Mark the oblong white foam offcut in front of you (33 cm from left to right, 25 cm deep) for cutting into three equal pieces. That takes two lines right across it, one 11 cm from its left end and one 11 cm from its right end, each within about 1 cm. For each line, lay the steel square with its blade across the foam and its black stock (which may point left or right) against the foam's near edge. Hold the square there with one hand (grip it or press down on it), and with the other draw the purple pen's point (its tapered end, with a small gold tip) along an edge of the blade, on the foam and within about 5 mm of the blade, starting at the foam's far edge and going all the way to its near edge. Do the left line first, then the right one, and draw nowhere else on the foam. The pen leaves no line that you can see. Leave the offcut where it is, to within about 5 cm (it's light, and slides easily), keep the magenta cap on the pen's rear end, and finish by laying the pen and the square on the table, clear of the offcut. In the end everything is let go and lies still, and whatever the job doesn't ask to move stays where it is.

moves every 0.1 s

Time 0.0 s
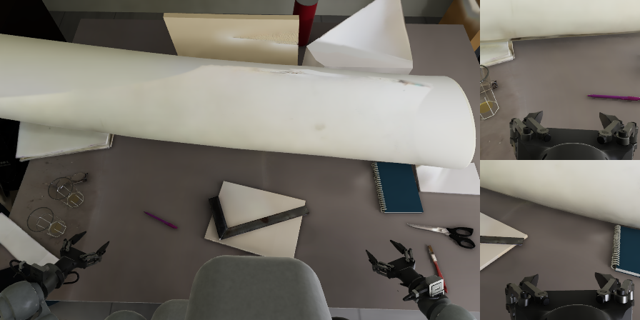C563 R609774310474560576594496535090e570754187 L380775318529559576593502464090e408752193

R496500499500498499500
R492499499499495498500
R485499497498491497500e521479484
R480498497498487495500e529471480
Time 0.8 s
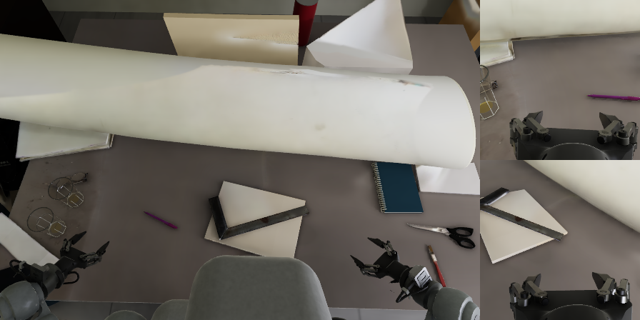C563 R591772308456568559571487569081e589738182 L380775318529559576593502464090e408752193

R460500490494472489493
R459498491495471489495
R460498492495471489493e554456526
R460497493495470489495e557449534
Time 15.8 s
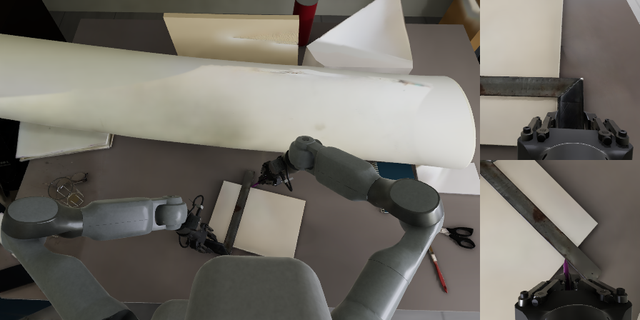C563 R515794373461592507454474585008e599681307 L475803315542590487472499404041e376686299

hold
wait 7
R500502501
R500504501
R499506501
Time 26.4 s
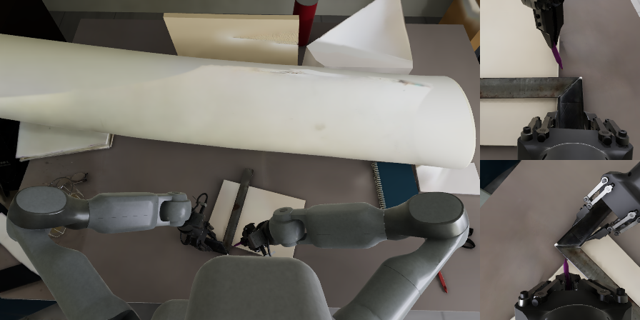C563 R498792316461592506454474585008e607676299 L474803316537592486469498405041e381681304

R502496501
R502499500
hold
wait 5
R506500507 L499499499
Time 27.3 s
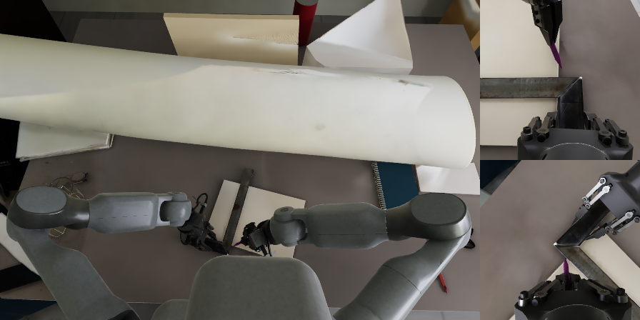C563 R499791316461592506454474585008e608675298 L474803316537592486469498405041e381681304

R511500513501502500492 L499498497
R524500529502505500492 L502496495
R532499536502506500492 L504494494500500501490
R540499546503507499492 L513495493500501502490
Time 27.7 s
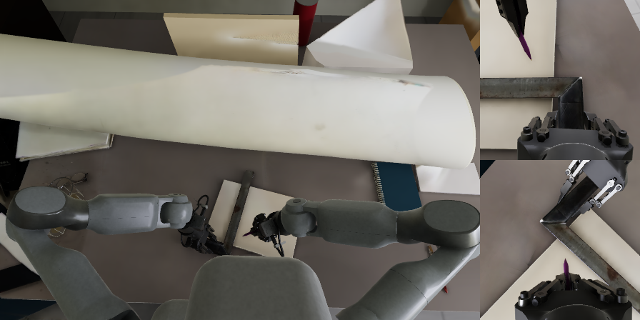C563 R509791326461592510458473587008e613674292 L475801314536592485469497405041e382681305

R541499547503507500492 L522496493e519496516
R543499549503508500492 L529498491501501501490
R544500548503508500492 L528500491
R543499548503508500492 L531500490501502501490
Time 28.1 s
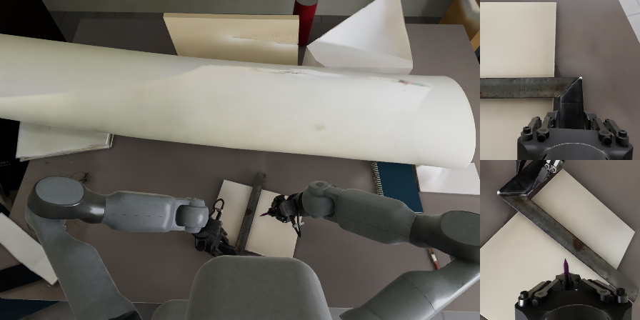C563 R525791344462591517467470589008e618674286 L487801310534593486468498405041e391681312

R543500547503508499492 L531500490e534497522
R541500545503507499492 L529501491500501502490e536492521
R538501541503506500492 L522502495501501503490
R528503531502504500492 L514504501
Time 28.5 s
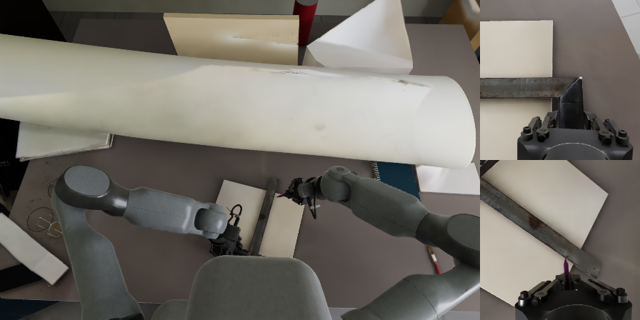C563 R540790361464590524475466591008e619674283 L498801306532594486467497406041e403680319

R518506520501503500492 L509505502e520490508
R506509509 L503505505e519483507
R498510503 L499503508
R495508500 L497503508
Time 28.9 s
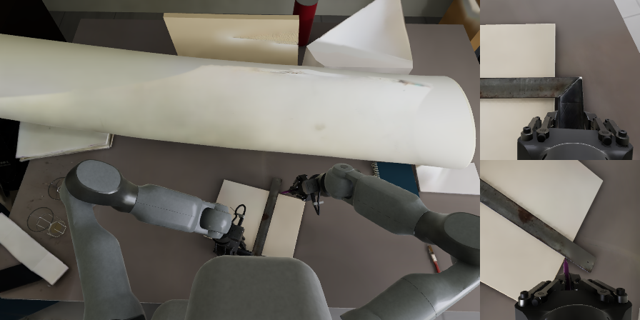C563 R543793364465590525477466591008e619675284 L501802307532594486467497406041e409677321

R496506500 L498502505e512487503
R498503501 L498502504e514484503
R498502501 L496502504500501501490
R498501501 L496502503
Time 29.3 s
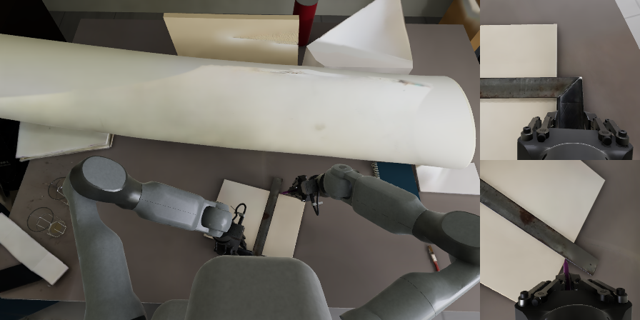C563 R543794364465590525477466591008e619676285 L501802308533593485466497406041e412673322

R498501500 L497502502
L497502501
L497502501
L497501501
L498501501
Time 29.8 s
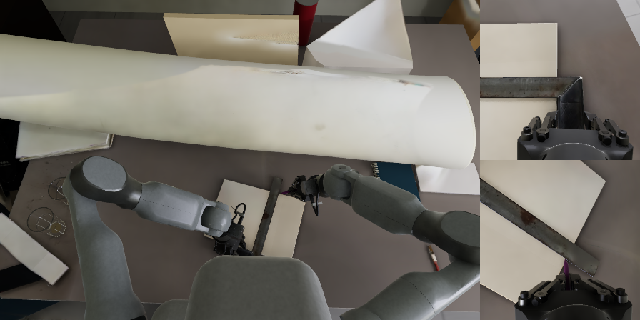C563 R543795364465590525477466591008e618676285 L500803308532594486466497406041e412673322

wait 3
R500501500
R500503500
R501506500
R501507500
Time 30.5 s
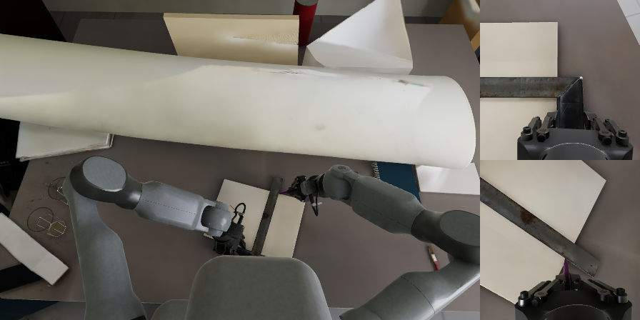C563 R542796364464590525477466591008e618676286 L500803308532594486466497406041e412673322

R500506499
R499505497
R498503491
R496503484
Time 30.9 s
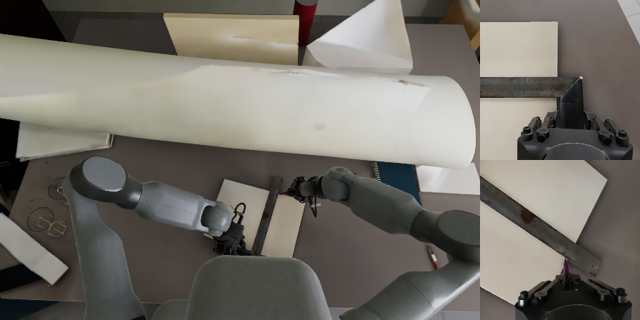C563 R542797364465590526477465591008e618677285 L500803308532594486466497406041e412673322

R494503474
R493503469
R493503466
R493503466
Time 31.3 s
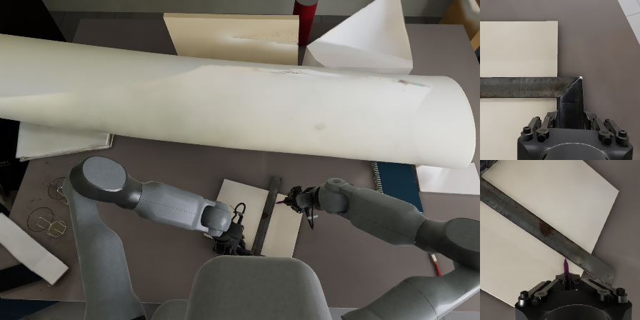C563 R538797354464590526477464590008e621677281 L500803308532594486466497406041e412673322

R494503467
R494503467
R494503467
R494503467
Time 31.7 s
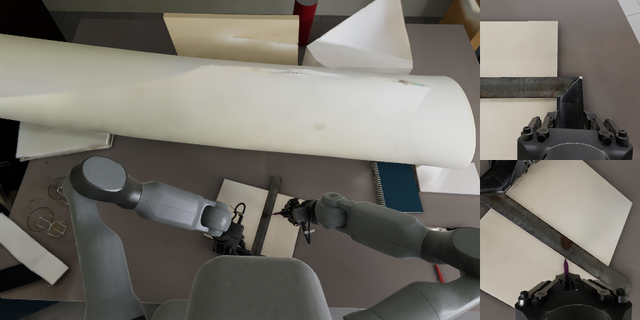C563 R534797343464590526476464590008e623678277 L500803308532594486466497406041e412673322

R494503467
R494503467
R494503466
R494503467
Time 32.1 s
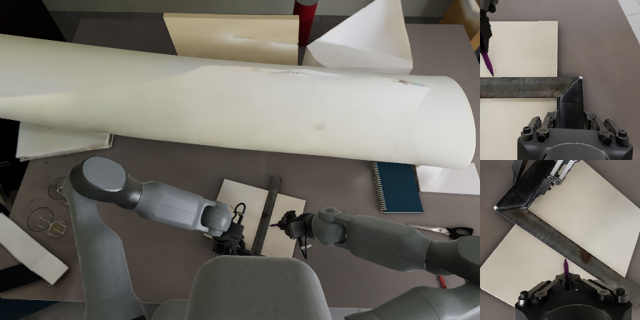C563 R531797332464590526476464590008e625679273 L500803308532594486466497406041e412673322

R494503467
R494503467
R493503466
R493503466
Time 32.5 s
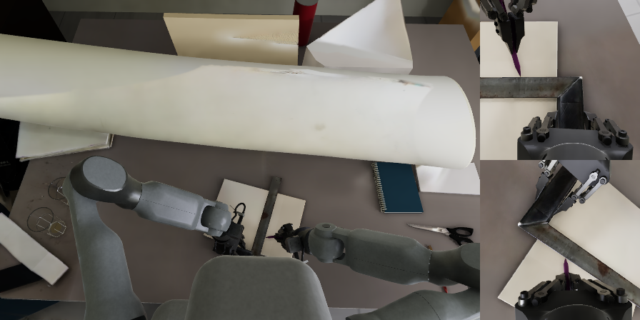C563 R528797321464590526476464590008e627680270 L500803308532594486466497406041e412673322

R493503466
R493503466
R494503469
R495503472
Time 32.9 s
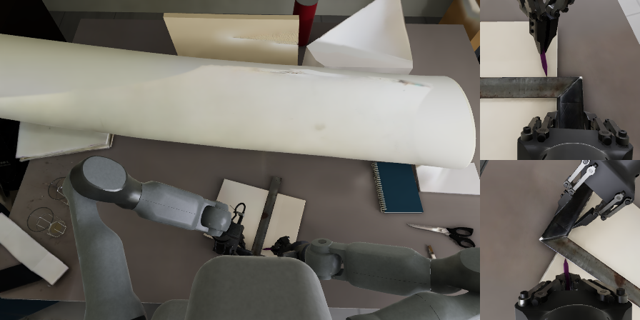C563 R524797310464590526476464590008e628682269 L500803308532594486466497406041e412673322

R498503481
R500502487
R502495492
R504489494e503492491
